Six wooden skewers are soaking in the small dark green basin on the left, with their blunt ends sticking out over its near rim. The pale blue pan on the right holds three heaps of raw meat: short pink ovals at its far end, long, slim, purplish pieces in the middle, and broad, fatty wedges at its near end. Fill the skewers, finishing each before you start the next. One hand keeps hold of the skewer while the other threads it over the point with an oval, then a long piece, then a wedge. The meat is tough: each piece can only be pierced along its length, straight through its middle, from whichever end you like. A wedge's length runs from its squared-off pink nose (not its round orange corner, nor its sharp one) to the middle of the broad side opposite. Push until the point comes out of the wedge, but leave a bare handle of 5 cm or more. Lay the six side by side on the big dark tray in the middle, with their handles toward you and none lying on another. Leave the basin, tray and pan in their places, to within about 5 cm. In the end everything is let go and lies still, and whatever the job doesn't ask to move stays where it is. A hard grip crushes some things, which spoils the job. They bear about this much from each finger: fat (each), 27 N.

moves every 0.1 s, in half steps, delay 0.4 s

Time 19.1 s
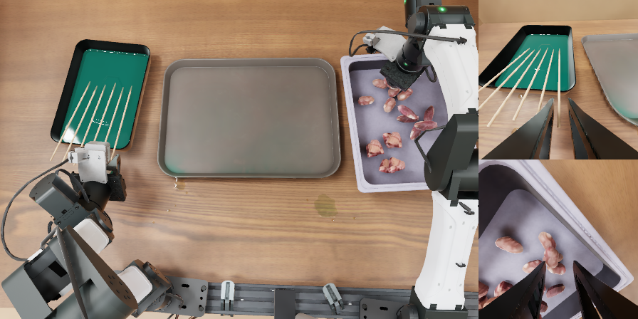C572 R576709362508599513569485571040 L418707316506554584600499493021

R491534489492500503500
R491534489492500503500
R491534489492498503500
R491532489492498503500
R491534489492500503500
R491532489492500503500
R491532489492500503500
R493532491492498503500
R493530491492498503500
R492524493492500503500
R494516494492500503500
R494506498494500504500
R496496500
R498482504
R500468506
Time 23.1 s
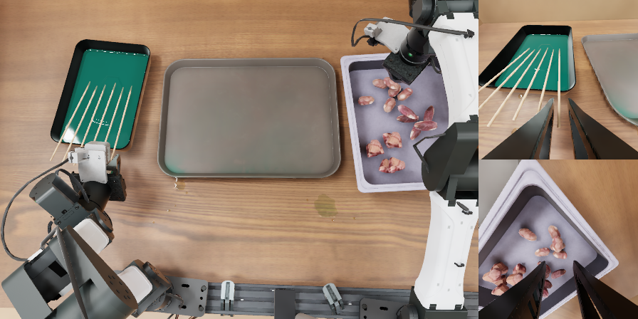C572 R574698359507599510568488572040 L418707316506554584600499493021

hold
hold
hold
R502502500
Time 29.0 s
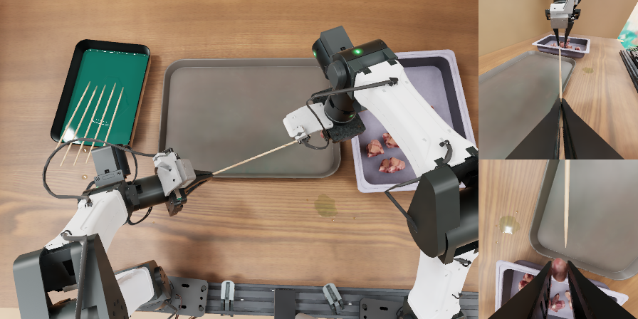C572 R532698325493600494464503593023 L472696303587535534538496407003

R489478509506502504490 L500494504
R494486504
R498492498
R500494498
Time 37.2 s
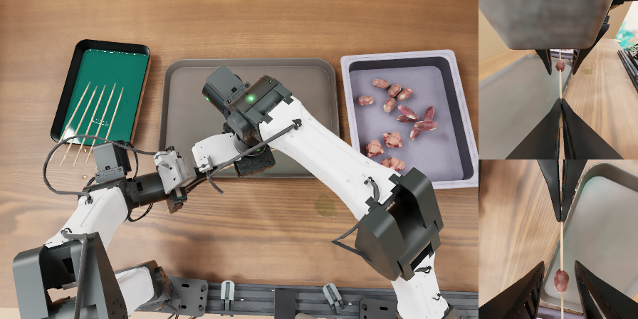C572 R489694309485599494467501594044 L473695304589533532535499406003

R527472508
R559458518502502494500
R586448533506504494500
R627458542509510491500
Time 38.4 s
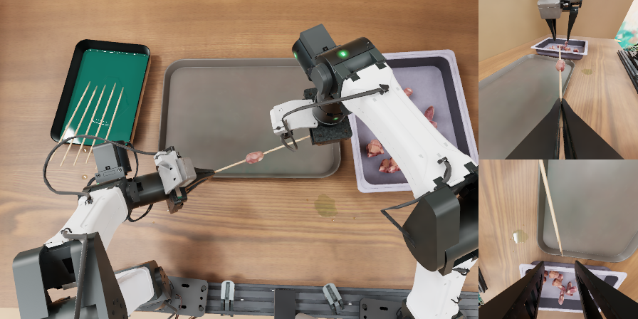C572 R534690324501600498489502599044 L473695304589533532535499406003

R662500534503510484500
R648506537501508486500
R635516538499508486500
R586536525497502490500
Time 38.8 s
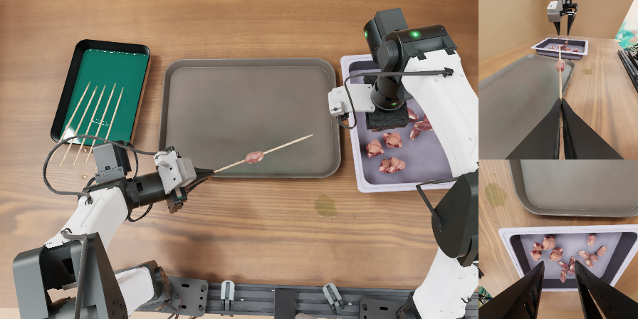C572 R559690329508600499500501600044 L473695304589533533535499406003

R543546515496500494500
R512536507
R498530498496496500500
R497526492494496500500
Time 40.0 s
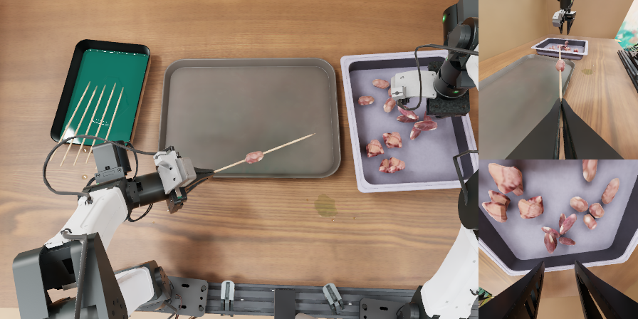C572 R588695337516599501510497599044 L473695304589533533535499406003

hold
hold
hold
hold
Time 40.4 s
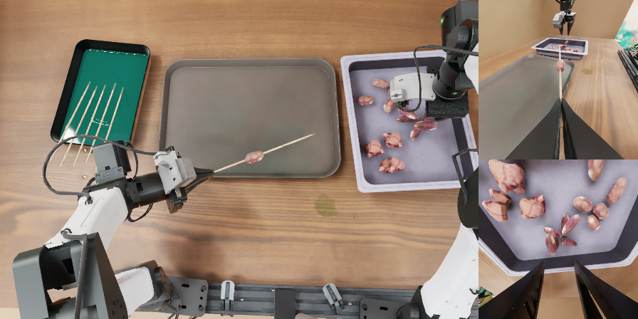C572 R588696336517599499510499600044 L473695304589533533535499406003

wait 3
R498500500500498504493
R496500500500494506493
R494498494501484516500
R493496485500476526500
R498502480502472532500
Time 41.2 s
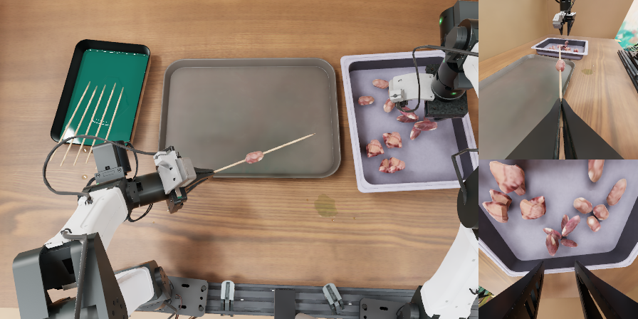C572 R588696336517599499509499600043 L473695304589533533535499406003

R506502478503474536500
R505514484506484527500
R502524496509494515500
R498520500509498509500
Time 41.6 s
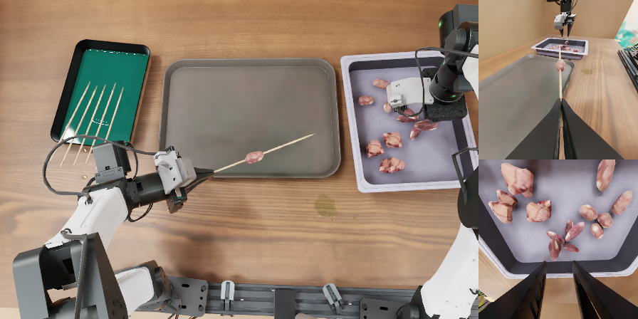C572 R587698335511599498501502600038 L473695304589533533535499406003

R498512502508500507500
R498502504508502507500
R500500504506502504500
R500496502506502504500
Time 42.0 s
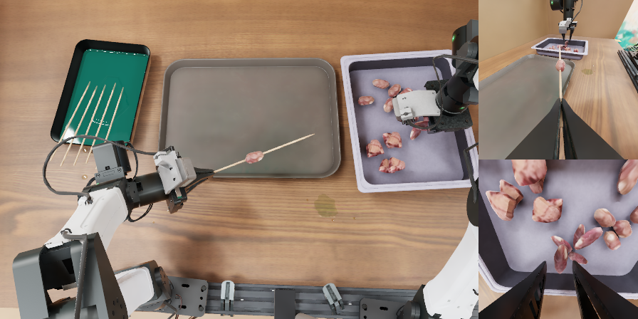C572 R588706332501600497493503600038 L473695304589533533535499406003

R500494502506502504500
R500492502504502504500
R500488504504502504500
R500486504504502504500
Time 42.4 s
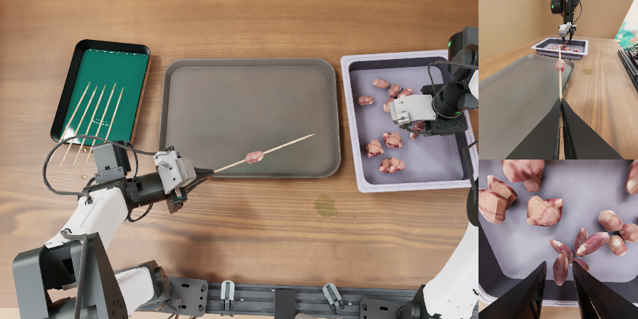C572 R588709332501600498492502600038 L473695304589533533535499406003

R500486504504502504500
R500486504506502504500
R502486506506502504500
R500486504504502504500
R502486504
R502488506
R504488506
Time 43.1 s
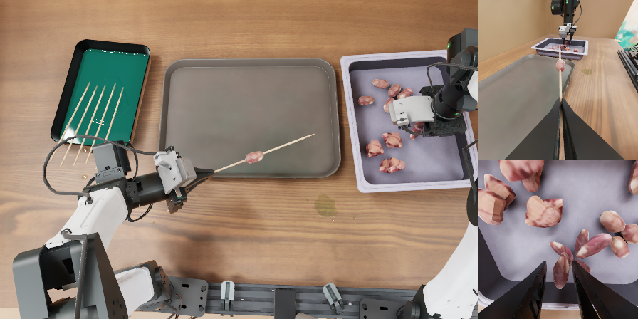C572 R588710332500600499492501600038 L473695304589533533535499406003

R504488504
R506488504
R504488504
R502488504
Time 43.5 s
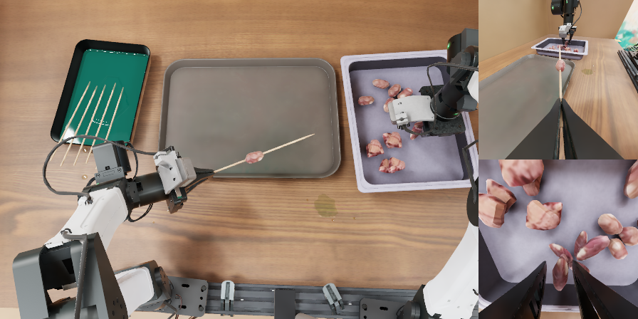C572 R587710332499600499492501600038 L473695304589533533535499406003

R502490504
R502494504
hold
hold
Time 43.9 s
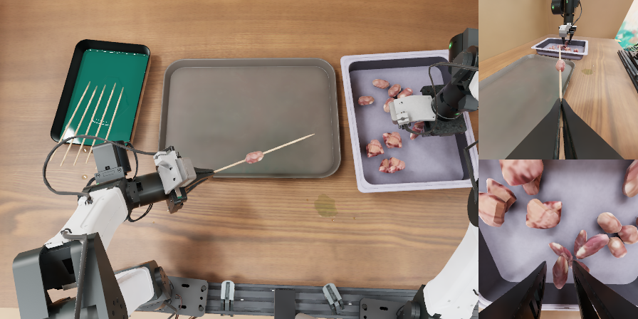C572 R588709332499600500493500600038 L473695304589533533535499406003

hold
hold
R500500500500500500473
R500502500500500500473
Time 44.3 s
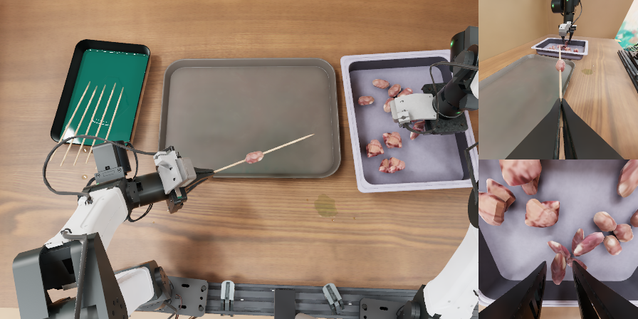C572 R588708333499600501493499600038 L473695304589533533535499406003

R500502500500500500487
R500500500500500500490
R500502500500500500490
R500502500500500500490
R502496504
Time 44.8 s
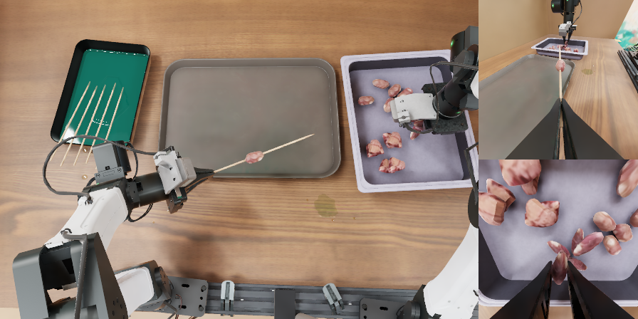C572 R588708333499600501493499600022 L473695304589533533535499406003

R501490510504500500490
R503474512
R503460510504498498490
R488434505504486498490
R472416500504476496490
R417430488504468496490
R361456483502462496490
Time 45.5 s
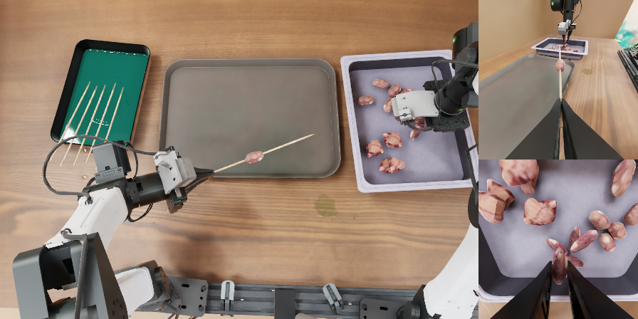C572 R588706334499600502493498600021 L473695304589533533535499406003

R324486471496460496490
R319510456490466495490
R341522454488478495490
R357520455490484495490
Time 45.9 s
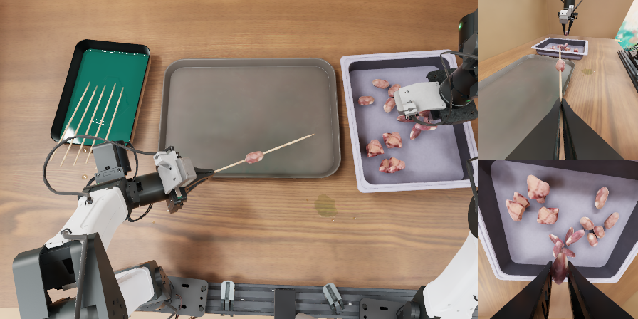C572 R582694334499600505482495598021 L473695304589533533535499406003

R392518466492494495490
R418518474492500493490
R443518484494504494490
R452518494494504494490
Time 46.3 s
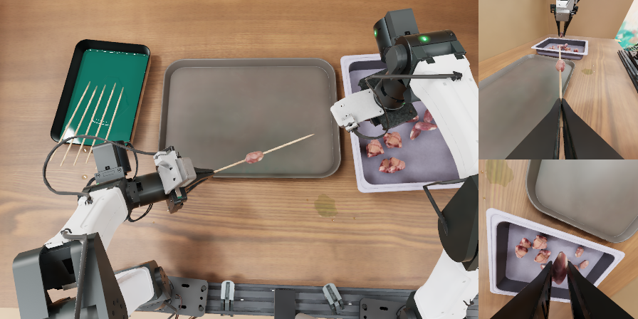C572 R551691331498600505460495591022 L473695304589533533535499406003

R468524496494502494490
R482528497492502493490
R492532495492502493490
R494532498492502493490
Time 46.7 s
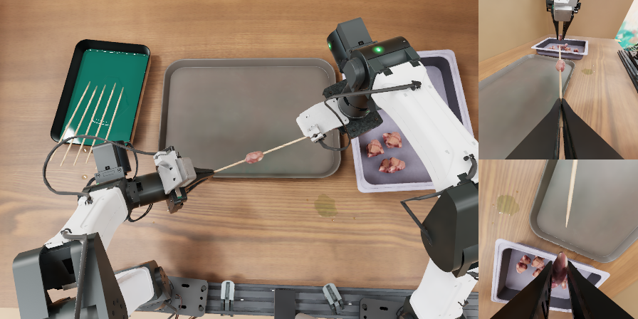C572 R537690327497600504456495590022 L473695304589533533535499406003

R494532498493502491490
R494532498493502491490
R496526496494502494490
R498514498
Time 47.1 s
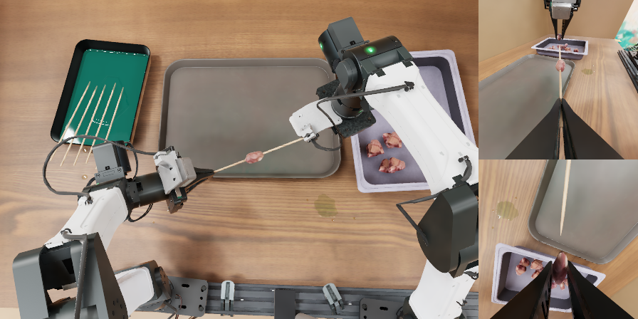C572 R535689327497600505456494590022 L473695304589533533535499406003

R500504498
hold
hold
hold
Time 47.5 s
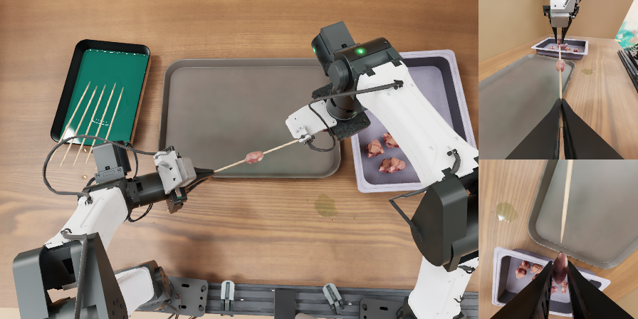C572 R534693327499600502457498590022 L473695304589533533535499406003

R500504498
R500504498
R502504498
R502502496
R502502496
R500504498
R502504496
R502504496
R500504494
R498504496
R496502496
R492502495
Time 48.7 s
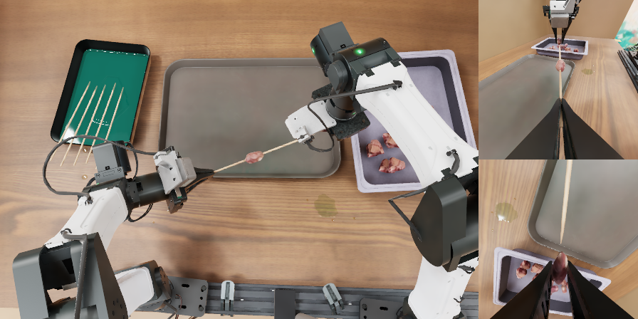C572 R534693327500600502457498590022 L473695304589533533535499406003

R490500495
R488500495
R486500495
R484500495
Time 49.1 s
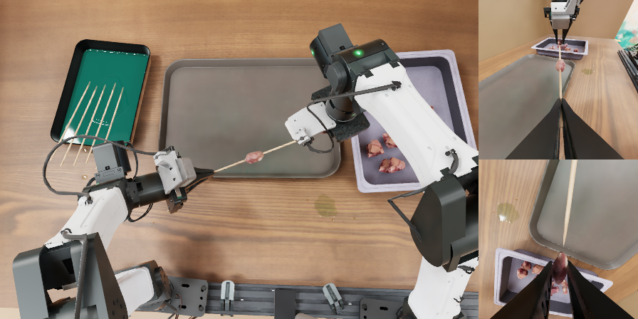C572 R534694326500600501457499590022 L473695304589533533535499406003

R471496492500502504490
R459494489497500508490
R437496481497502508490
R415494478499502508490
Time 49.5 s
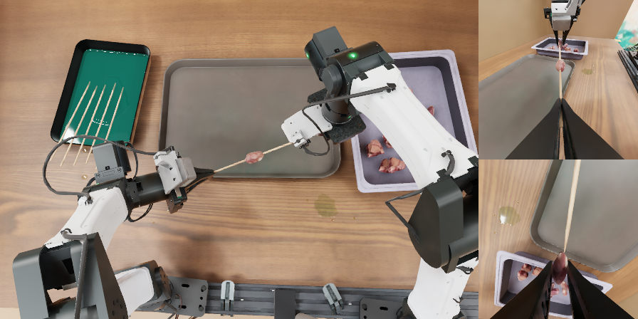C572 R532694325501600501456500590022 L473695304589533533535499406003

R400492472499502508490
R390492468499502510490
R400490468497500514490 L502496500
R414488471497500516490 L502496500
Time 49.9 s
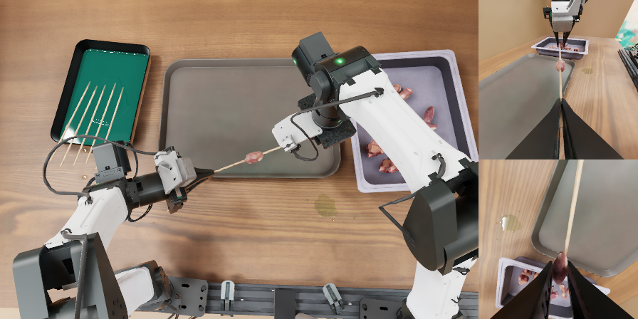C572 R527695323501600500456500590021 L473695304588534533535499406003

R443486484497502514490
R457486489497502514490
R463488491497502512490
R464488493497500512490
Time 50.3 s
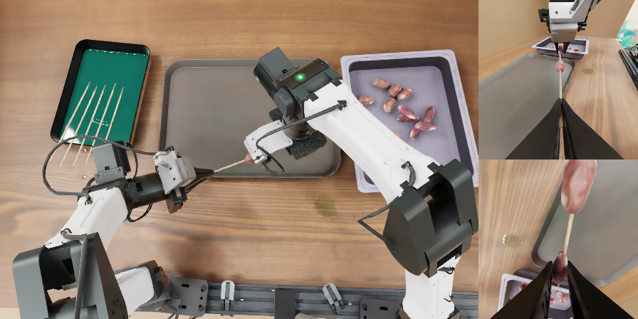C572 R515696318503600502454500589021 L473695304588534533536499407003

R468488494497500512490
R470488494497500512490
R474488496497500512490
R474488496497500512490
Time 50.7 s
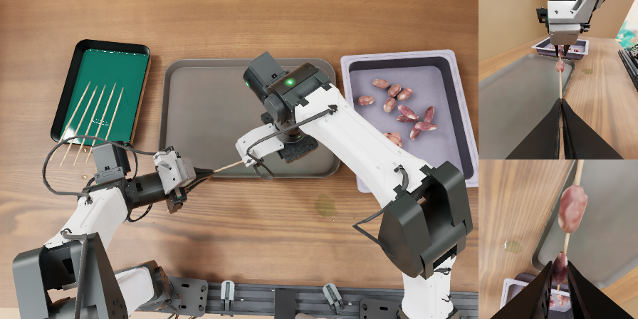C572 R511695317502600502455499589021 L473695304588533533535499406003

R476488498497500512490
R476488498497500510490
R478490498499500510490
R480490498499498508490
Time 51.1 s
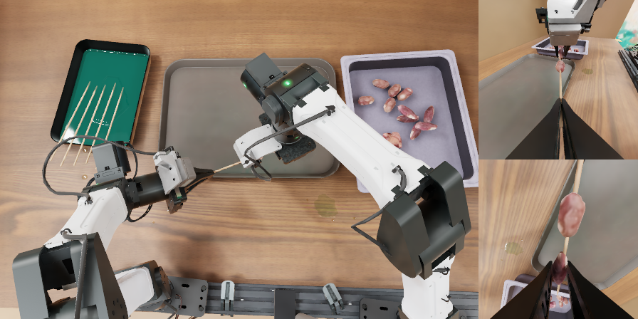C572 R510695317502600501455499589021 L473695304588533533535499406003

R484492497499498508490
R486492497500498506490
R488496497
R488496497
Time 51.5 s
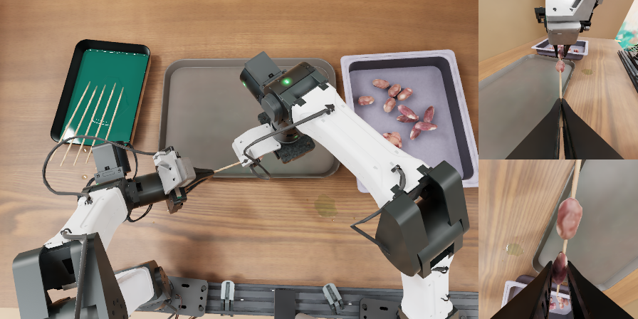C572 R510695317501600500456500590021 L473695304589533533535499406003

R490496497
R492498497 L500504500
R494498498 L500504500
R496498498 L498504500
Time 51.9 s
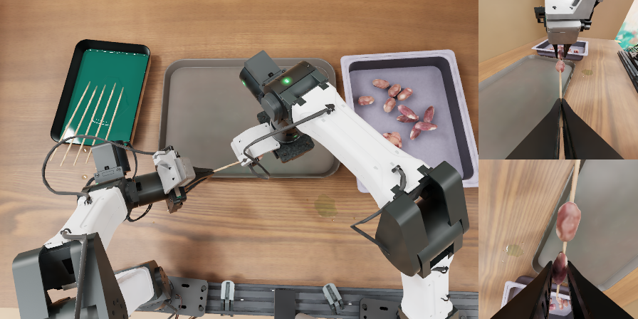C572 R509694317499600500456500590021 L473694304589532533535499406003

R496500498 L498504500
R496500498 L500504500
R496500498 L500504500
L498504500
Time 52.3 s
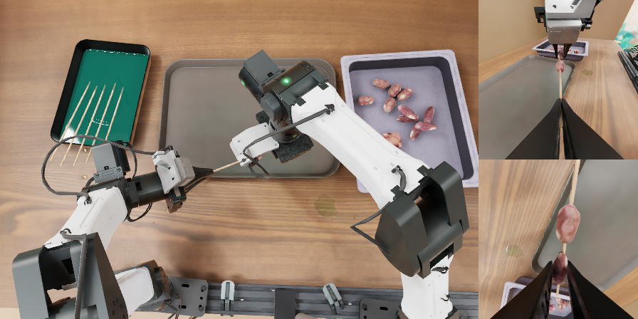C572 R508694317499600500456499590021 L473694304589532533535499406003

L500504500
L500504500
L500504500
L500504498
L500504498
R498500498500500502522 L500504498
R498500498500500502522 L500504498
R508500501500500498514
R535500519507506488500 L504494496
R542502525509508487500 L504492494
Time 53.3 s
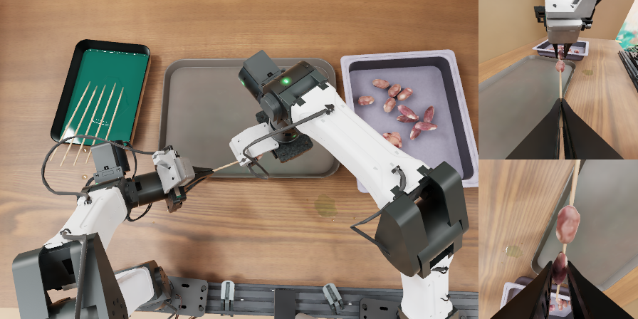C572 R507694316497600500455499589025 L473694304588533533536499407003

R540502523509506487500 L504492496502502494498
R537500521507504486507 L504492496
R527498514507502488507 L504494496
R521482510505500492500 L502496496
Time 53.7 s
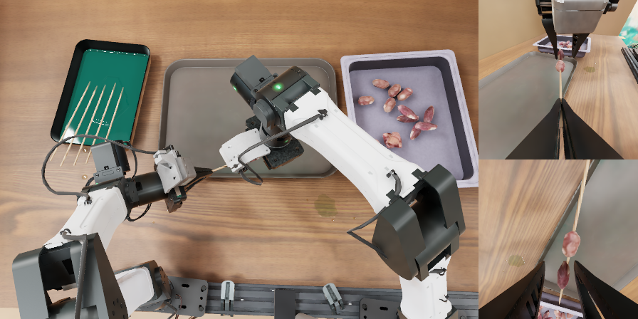C572 R502694313491600496453499588042 L472696305587536534537499407003

R521466508
R554456506502510500500
R584454506504518502500
R629470494502530502500
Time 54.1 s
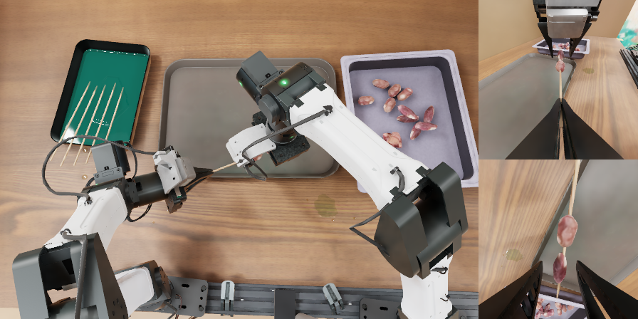C572 R506694316496600499455499589049 L472695304588534534536499407003

R652492483498538502500
R660512478498540502500
R656520478498538504500
R654520474498536506500
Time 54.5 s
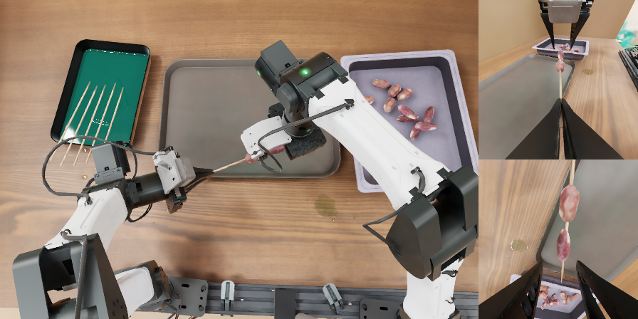C572 R516689317497600500462499592049 L473695304588533533536499407003

R650518475498534506500
R636522474498530506500
R620526477498526506500
R572536479498514506500
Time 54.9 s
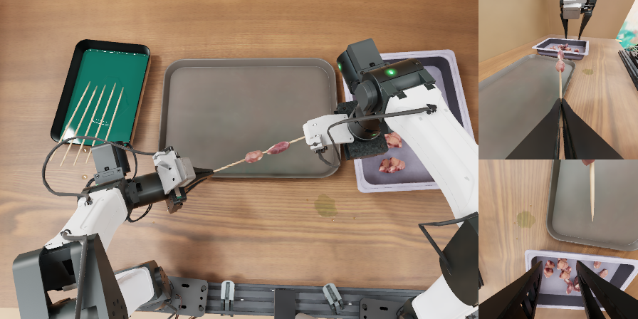C572 R545690315497600501487499599049 L473695304588533533536499407003

R531544486500506506500
R499534488498498506500
R491520489498498506500
R491512491498498506500
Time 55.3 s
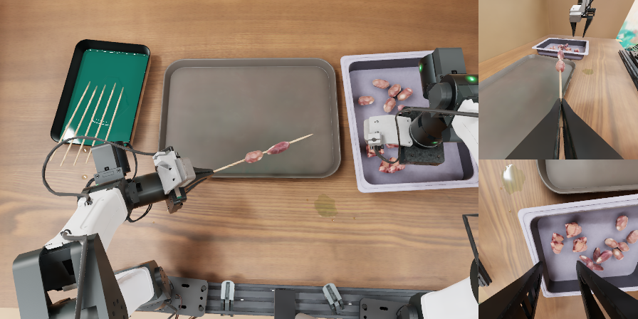C572 R570694313496600501509499600049 L473695304588533533536499407003

R491512489498498506500
R491510489498498506500
R491510489498498506500
R491508491498498506500
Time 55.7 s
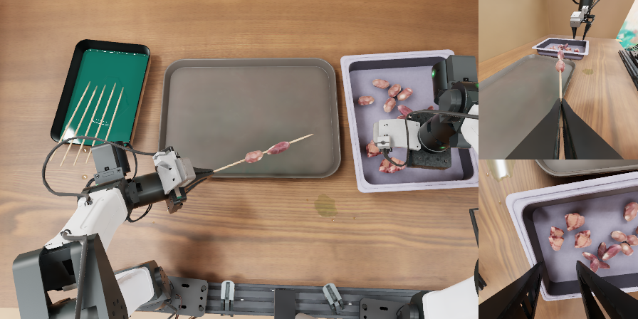C572 R573698313496600502510498599049 L473695304588533533536499407003

R492504493
R494502496
R498502496
hold
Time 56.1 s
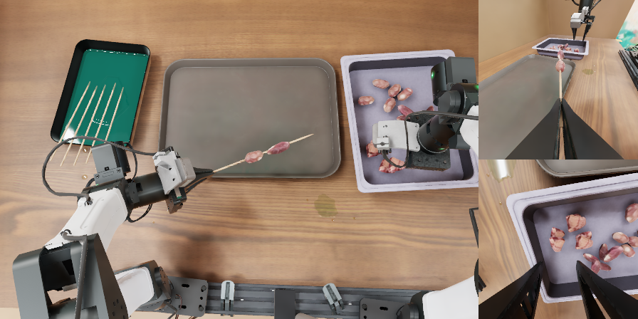C572 R573698312495600502510499600049 L473695304588533533536499407003

hold
hold
hold
R502498500500500496500
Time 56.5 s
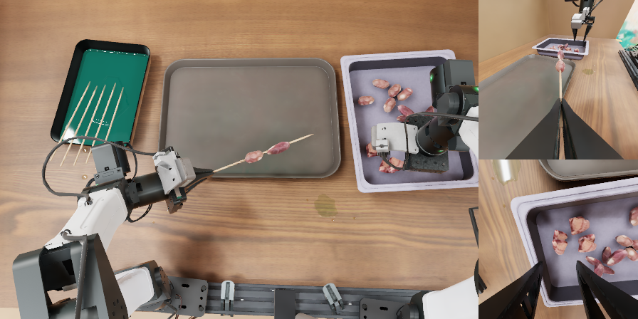C572 R572699312493600501509500600049 L473695304588533533536499407003

R504498500
R502506500499500486500
R502514500498500478500
R498530500496500472500
R494542500494498469500
R496554498494500477500
R502566494491500485500
R505564490491502491500
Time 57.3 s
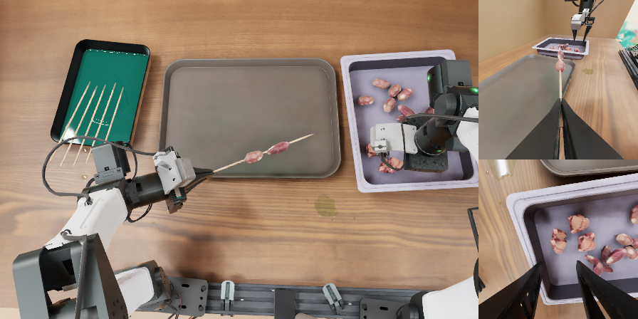C572 R572700312498600502508499600049 L473695304588533533536499407003

R503556488490500493500
R503544492490500493500
R503540492490502493500
R503534492492502495500
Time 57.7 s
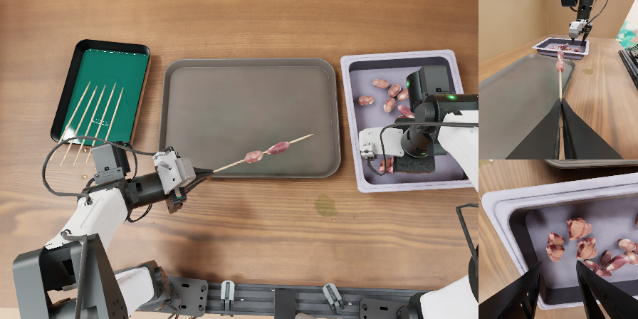C572 R571706313505600504506496600049 L473695304588533533536499407003

R503530492492502495500
R501524492492500495500
R503522492492500495500
R501522492492500495500
